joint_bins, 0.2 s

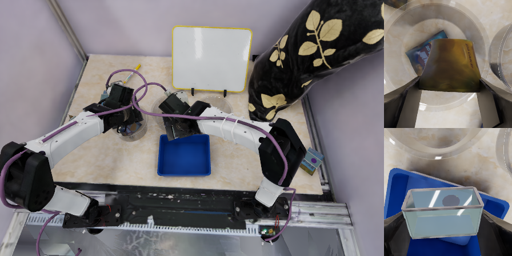R joints 50 98 75 -40 17 32, 274 -26 119, 49 16 -86, 25 -97 -3, 74. L joints -26 87 59 -27 -20 -35, 348 180 115, 64 7 -77, 23 -97 10, 67. Camera -123 -47 864, 49 -2 -87, -5 -100 0

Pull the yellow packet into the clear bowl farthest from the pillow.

131 143 145 108 122 154 99 128 136 119 143 125 132 190
